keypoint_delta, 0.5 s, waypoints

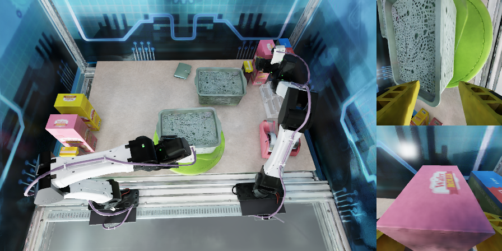R 415 759 813, -12 23 97, 99 -1 12, 81. L -40 742 307, 22 82 53, 6 53 -85, 62. Camera 931, 2 87 48, 100 -2 0

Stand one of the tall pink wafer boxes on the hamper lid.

R498504500499505500508509498 L500500500500502496500497504
